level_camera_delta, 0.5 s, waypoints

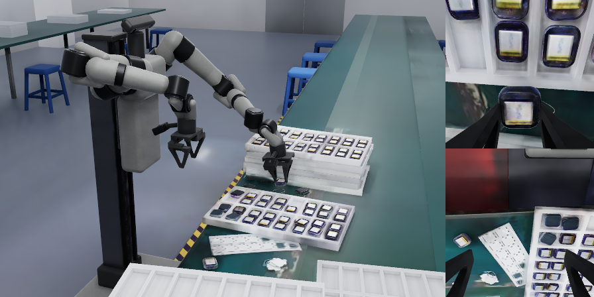R -108 589 1518, 0 100 -1, 35 1 94, 89. L 207 744 1726, 13 99 -3, -91 13 38, 36. Camera 828, 0 34 94, 100 0 0

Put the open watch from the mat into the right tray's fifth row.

R500500500 L534498449496502492494
